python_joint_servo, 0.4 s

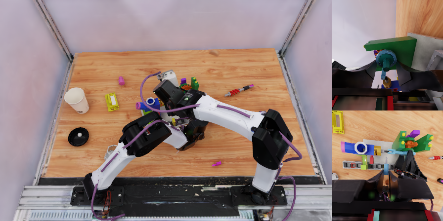R joints 53 103 84 -35 26 23, 315 9 159, 67 17 -72, 34 -94 10, 13. L joints -60 138 74 58 -58 90, 400 -55 94, 100 -3 -6, -6 10 -99, 59. Camera -179 3 955, 51 4 -86, 1 -100 -4
right.servo_j([0.923, 1.790, 1.472, -0.619, 0.447, 0.395])
right.gripper.move(0.013)
left.servo_j([-1.040, 2.415, 1.297, 1.021, -1.004, 1.578])
left.gripper.move(0.059)

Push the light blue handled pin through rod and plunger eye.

right.servo_j([0.922, 1.790, 1.560, -0.700, 0.448, 0.391])
right.gripper.move(0.000)
left.servo_j([-1.034, 2.386, 1.292, 0.867, -1.064, 1.642])
left.gripper.move(0.018)
